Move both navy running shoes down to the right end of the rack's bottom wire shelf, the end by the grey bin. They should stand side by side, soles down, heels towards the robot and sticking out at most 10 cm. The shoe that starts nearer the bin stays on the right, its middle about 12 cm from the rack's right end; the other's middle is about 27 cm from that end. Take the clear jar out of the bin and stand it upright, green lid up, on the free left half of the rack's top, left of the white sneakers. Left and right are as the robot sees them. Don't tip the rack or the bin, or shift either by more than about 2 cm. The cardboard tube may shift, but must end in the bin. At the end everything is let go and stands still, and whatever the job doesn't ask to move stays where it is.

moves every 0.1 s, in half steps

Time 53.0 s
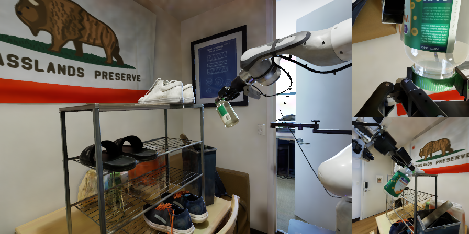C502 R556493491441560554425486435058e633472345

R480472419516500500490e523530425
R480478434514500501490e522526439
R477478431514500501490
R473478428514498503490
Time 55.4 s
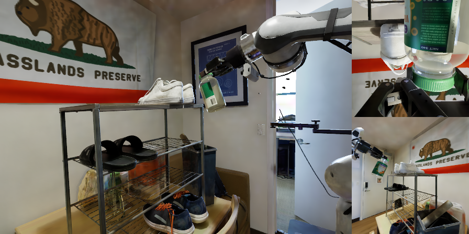C502 R525467432425537556439496421058e647490318

R433464442512494511490
R443470452510496509490
R438470455510496510490
R432468456510496510490
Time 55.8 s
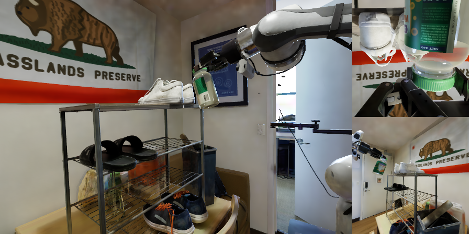C502 R518463423423532555442497419058e646491317

R423466452511494513490
R432472464510494510490e477484511
R428472467508494510490
R421470468508494512490
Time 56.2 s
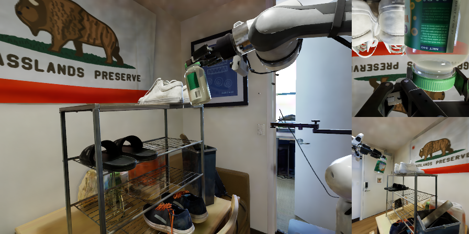C502 R509459416420526554444499417058e644490317

R408466462509492512490
R420474471508494512490
R420472471508494512490
R418470473508496512490
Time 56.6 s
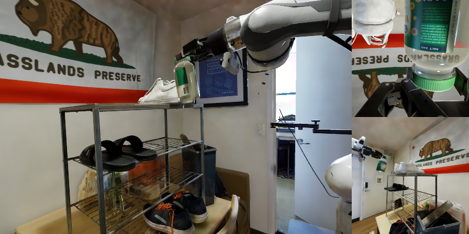C502 R499456409416521551448499415058e641487319

R409466469508496512490
R423472478506496512490
R416472489508496512490e440474527
R411472496508496512490
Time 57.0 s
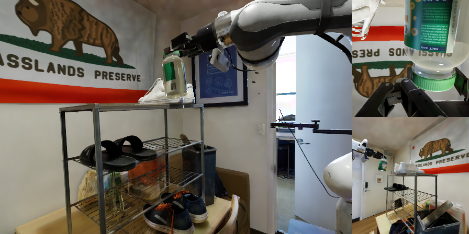C502 R490452403414516549451499413058e636485321

R398472497507496514490
R413476503506496512490
R409478514506496510490
R406480526506496510490
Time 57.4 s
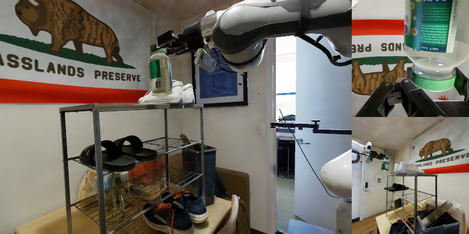C502 R478450401412511546453499412058e628482326

R394480531508496512490
R411482531506498510490
R413484540504498509490
R414484546504498509490
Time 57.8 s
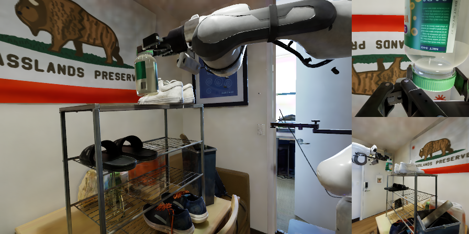C502 R466450404411509545455500411058e618478333

R406484550504496511490
R424484546504496511490
R423482550504496511490
R422480552504496511490
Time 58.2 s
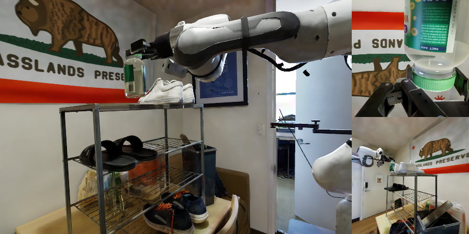C502 R455451410410506544456501410058e609477341

R428480547504496511490
R429482549502498511490
R434480546502498511490
R448478537502498511490
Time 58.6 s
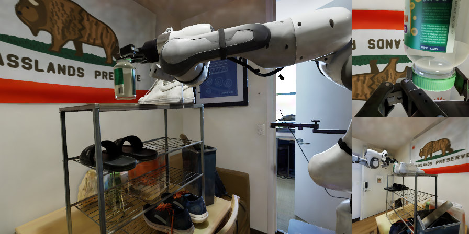C502 R444452416410505542458501409058e600477349

R460490530504500511490
R472498524504500509490
R477504519502502509490
R486504515502502509490
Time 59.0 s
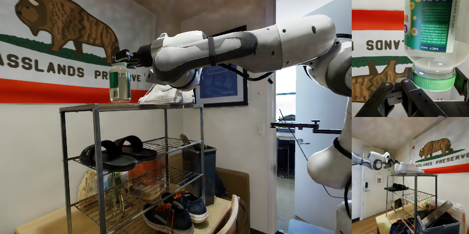C502 R439455418409504542458500409058e595478353

R493502513502502509490
R497500512503502507490
R501504513503504507490
R503506513503504507490
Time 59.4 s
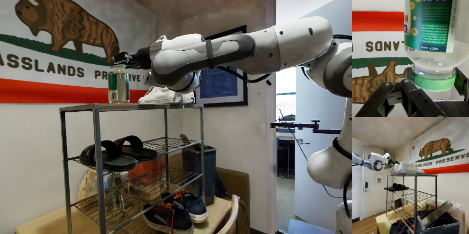C502 R439457418409504542458500409058e594478354

R503510513503504507490
R502508511503504507490
R502502511503504507490
R501500513503504507490
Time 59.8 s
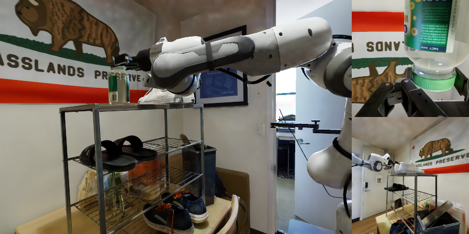C502 R439458418409503542458500409058e594478354

R501500513503504507490
R501500513503504505490
R501500513503504505490
R499500512
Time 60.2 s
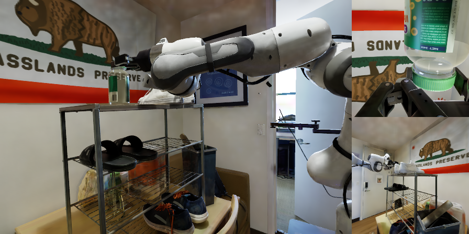C502 R439458419410501543457500410058e594478354

R500500510
R498500508
hold
hold
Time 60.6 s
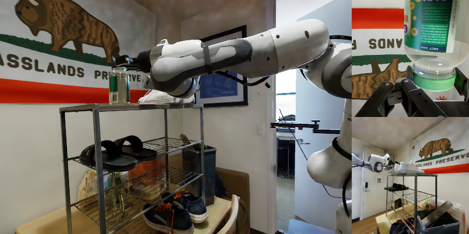C502 R439458420410500544456500410058e593478354

hold
hold
hold
hold
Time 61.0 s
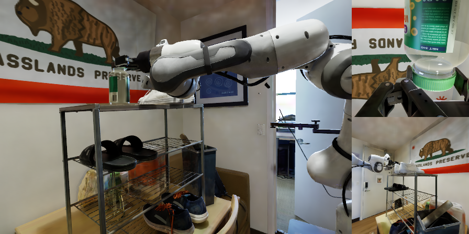C502 R439458420410500544456500410058e593479353

R500500500498500500530
R500498500498498500530
R500498500498498500530
R500498498498498500522
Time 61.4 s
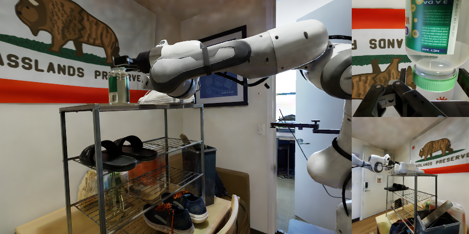C502 R439458420410500544456500410079e593479353

R505496495498498500513
R512496491498498500505
R517496488
R522496486
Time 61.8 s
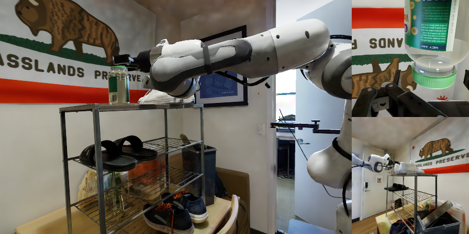C502 R439457420410499544456499410088e593479353

R526500485
R527504488
R532506487
R536508488
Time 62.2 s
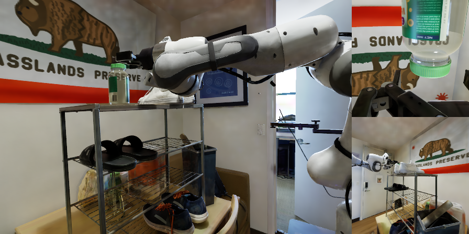C502 R442455417410499544456498410088e596478351

R538508486
R540508487
R547502482499498494500
R556496480500496492500
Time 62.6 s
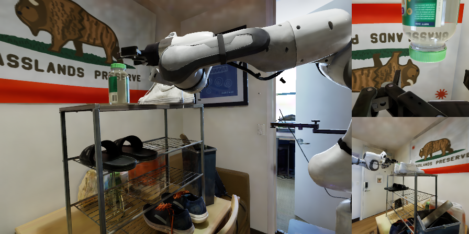C502 R448452414410498544456498410088e602476348

R567474474497496487500
R576458472496494483500
R557476482496496483500
R537502492499498487500
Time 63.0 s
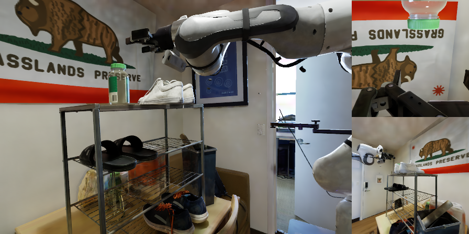C502 R457441410409501541459498409088e611475344

R516530504501500488500
R504544511501500488500
R502548517501500488500
R502548519498500489500
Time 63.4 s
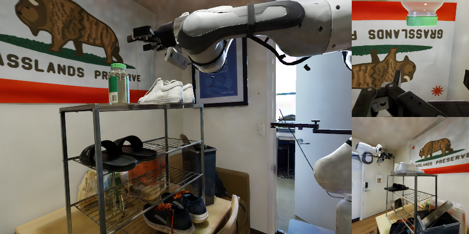C502 R458442409409503541459499409088e612475343

R501540515500500492500
R499526506
R498512500
R497502497
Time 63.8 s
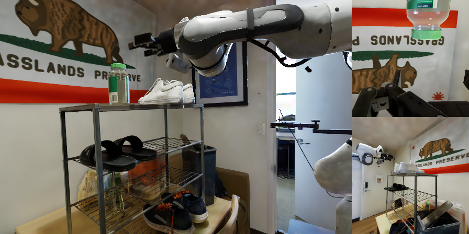C502 R459446411409506542458500409088e613475343

R496498499
R498496500
R498496502
R498496500
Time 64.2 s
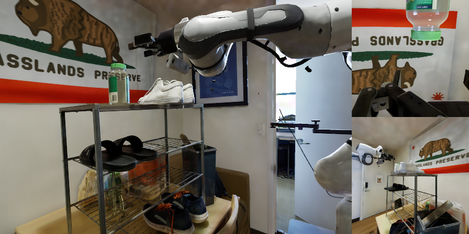C502 R459447411409506542458500409088e613475343

R498494500
R498494498
R498494498
R498494498
hold
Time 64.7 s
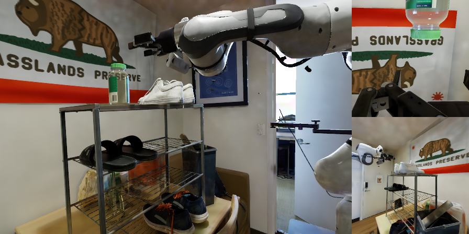C502 R459446410409506541459500409088e613475343

hold
hold
hold
hold
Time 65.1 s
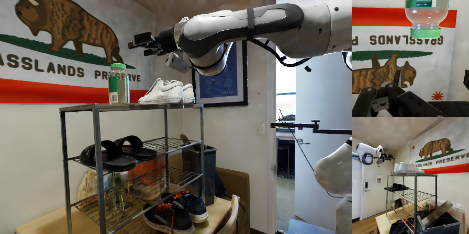C502 R459446410409506541459500409088e613474344

hold
hold
hold
hold
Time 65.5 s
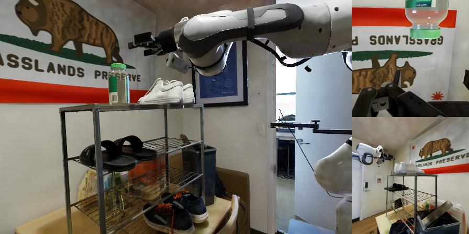C502 R459446410409506541459500409088e613474344

hold
hold
hold
hold
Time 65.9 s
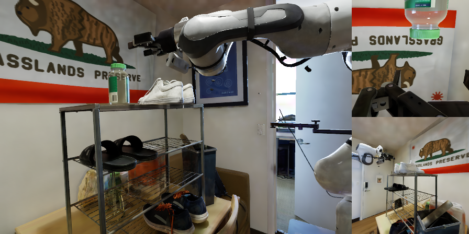C502 R458446410409506541459500409088e613474344

done
